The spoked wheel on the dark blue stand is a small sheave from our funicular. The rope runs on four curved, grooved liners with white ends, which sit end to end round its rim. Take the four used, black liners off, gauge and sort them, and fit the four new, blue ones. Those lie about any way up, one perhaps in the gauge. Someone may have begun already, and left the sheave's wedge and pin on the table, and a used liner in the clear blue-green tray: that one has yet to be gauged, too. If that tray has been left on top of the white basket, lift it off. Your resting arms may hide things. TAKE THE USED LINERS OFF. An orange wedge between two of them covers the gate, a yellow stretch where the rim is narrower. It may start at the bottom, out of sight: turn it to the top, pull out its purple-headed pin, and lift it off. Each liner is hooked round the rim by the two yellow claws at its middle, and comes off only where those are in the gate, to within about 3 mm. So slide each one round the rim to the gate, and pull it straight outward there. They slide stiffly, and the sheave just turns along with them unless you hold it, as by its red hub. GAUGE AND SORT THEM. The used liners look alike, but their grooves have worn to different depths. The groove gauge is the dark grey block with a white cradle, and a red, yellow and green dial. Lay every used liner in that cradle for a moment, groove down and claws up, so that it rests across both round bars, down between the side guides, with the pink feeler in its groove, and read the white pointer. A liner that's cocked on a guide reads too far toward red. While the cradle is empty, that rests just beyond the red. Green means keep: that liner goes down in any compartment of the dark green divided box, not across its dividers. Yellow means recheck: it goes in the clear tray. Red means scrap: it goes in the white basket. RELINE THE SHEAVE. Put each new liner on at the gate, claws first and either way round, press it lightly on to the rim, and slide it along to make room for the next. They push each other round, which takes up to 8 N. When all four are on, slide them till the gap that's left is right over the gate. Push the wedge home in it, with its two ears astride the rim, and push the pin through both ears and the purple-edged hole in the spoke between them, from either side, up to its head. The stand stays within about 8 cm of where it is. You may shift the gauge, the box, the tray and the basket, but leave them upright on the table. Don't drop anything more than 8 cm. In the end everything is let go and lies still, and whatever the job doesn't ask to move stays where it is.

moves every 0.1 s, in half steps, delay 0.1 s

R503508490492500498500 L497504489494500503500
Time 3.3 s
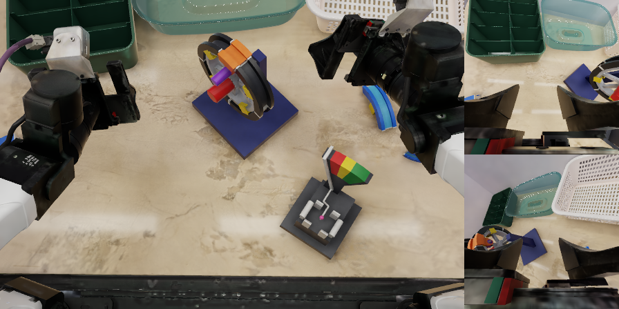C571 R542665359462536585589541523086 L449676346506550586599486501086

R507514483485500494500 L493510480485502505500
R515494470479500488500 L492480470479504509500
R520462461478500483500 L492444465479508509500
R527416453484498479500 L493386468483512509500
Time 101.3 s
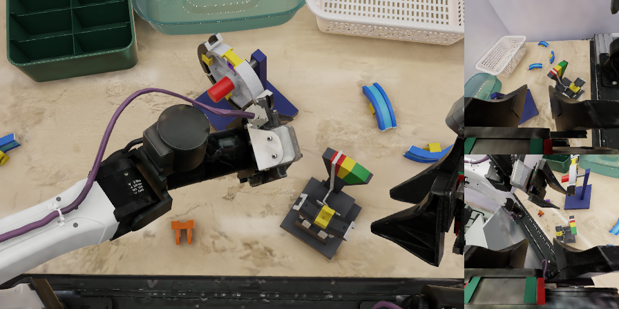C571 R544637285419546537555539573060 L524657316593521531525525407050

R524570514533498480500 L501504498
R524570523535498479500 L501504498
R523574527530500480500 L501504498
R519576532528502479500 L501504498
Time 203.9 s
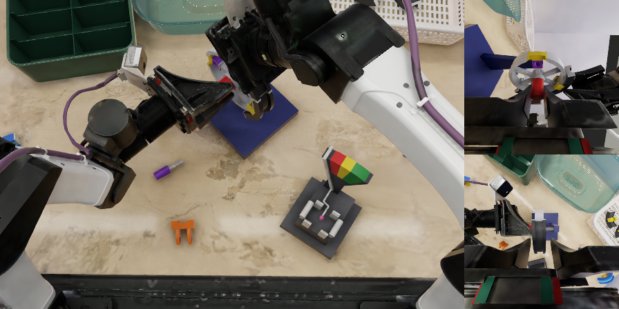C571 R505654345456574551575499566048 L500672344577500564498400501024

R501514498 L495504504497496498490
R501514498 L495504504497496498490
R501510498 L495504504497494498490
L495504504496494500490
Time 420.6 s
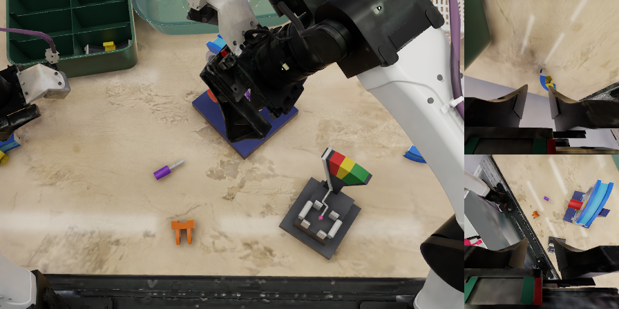C571 R503640316441581503548532581062 L399697340503600505540503408047

L491544495501500503500
L492542493
L492540491497498501500
L494534490
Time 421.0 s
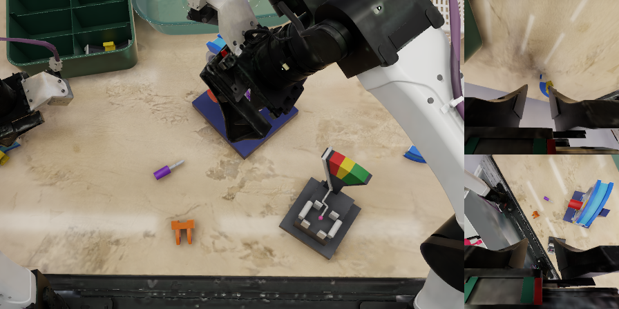C571 R503640316441581503548532581062 L398703339503600505540503408047

L495530488
L497530485497500501500
L498530483
L498528483496500500500
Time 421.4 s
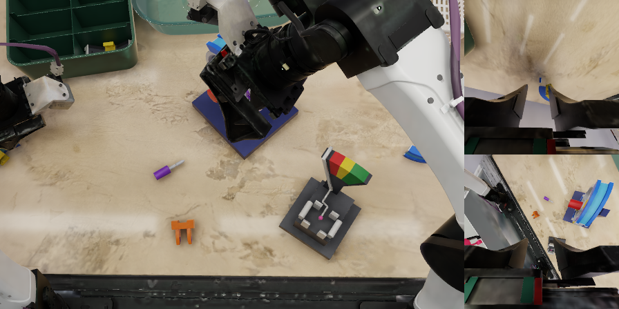C571 R503640316441581503548532581062 L398706339504600504540502408047

L497524485
L499520486
L499518486
L501516487
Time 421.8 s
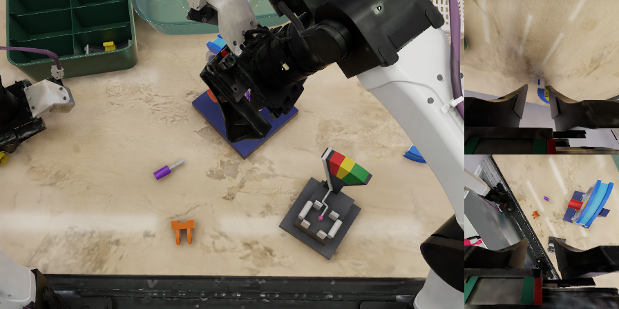C571 R503640316441581503548532581062 L397708338504600503540501408047

L500514488
L499512490
L500512488
L500512488
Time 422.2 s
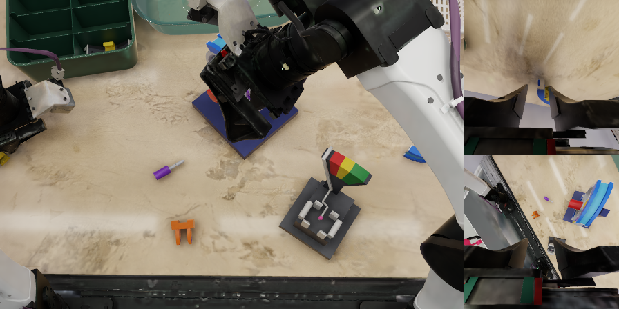C571 R503640316441581503548532581062 L397708338504600503540502408047

L501510491
L500504496
hold
hold
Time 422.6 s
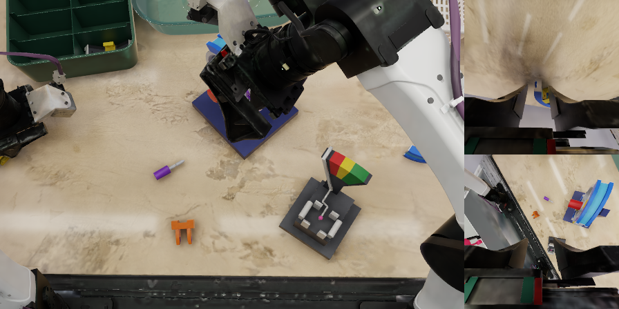C571 R503640316441581503548532581062 L398710336504600502540500408047

hold
hold
hold
L498498499499498502460
L498498499499498502460
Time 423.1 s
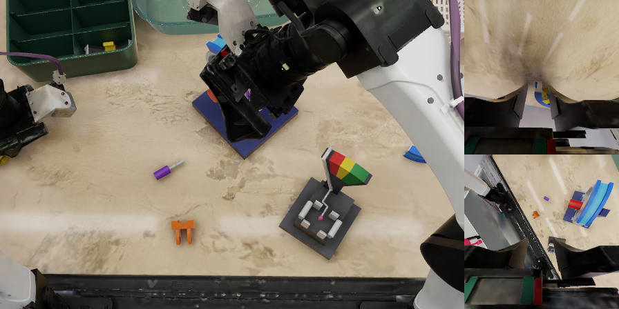C571 R503640316441581503548532581062 L397710337504600502540501408042

L498498499499498502464
L500498500499500502485
L500498500499500502485
L500498500499500502485
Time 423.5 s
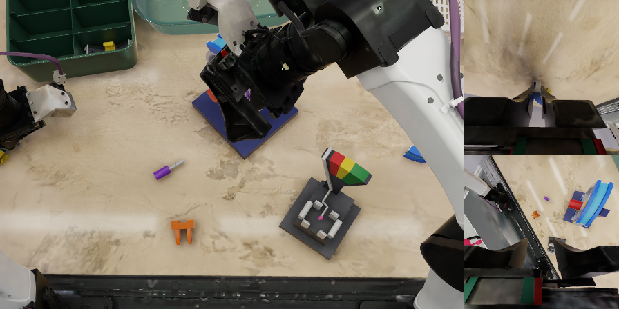C571 R503640316441581503548532581062 L397710337504600502540501408015

hold
hold
hold
hold
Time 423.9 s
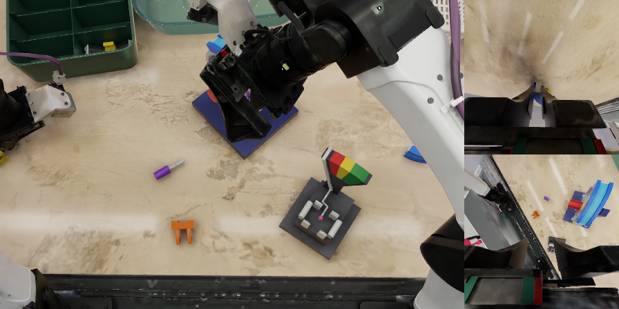C571 R503640316441581503548532581062 L397710337503600502540501408015

R501500498 L501496494497498498490
L503492488495498497490
L507478481490498497490
L509460477489500496490
L505436491495500497490
L501418503503500499490
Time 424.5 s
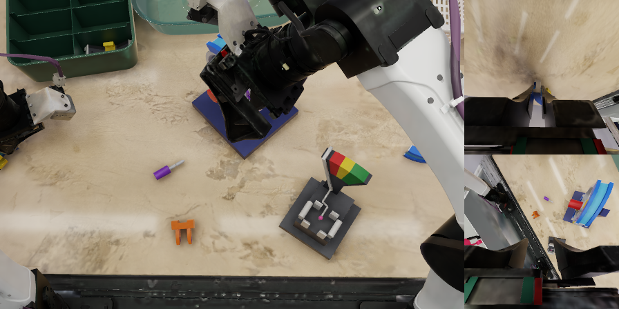C571 R503640316441581503548532581062 L398708334504600497540496408015

L503420518512502500490
L507430527518506501490
L530446515523516500490
L552458502526524499490
